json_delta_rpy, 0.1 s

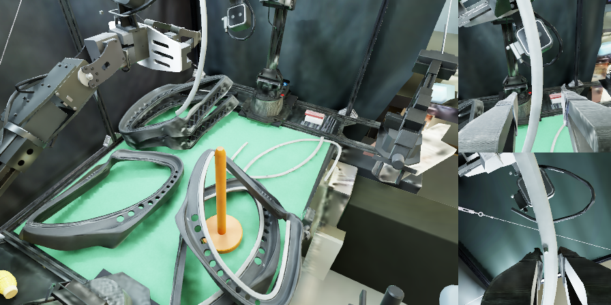R -17 31 613, -5 100 7, -93 -8 36, 11. L -24 89 527, -11 -99 -4, -99 11 -2, 33. Camera -335 523 723, 34 -65 -68, -89 -47 1

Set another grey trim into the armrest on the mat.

{"right": {"position": {"x": 0.3, "y": 0.0, "z": -0.2}, "grip": 0.00}, "left": {"position": {"x": -0.6, "y": -2.3, "z": 0.2}, "rotation": {"roll": -0.1, "pitch": -0.1, "yaw": 0.1}}}
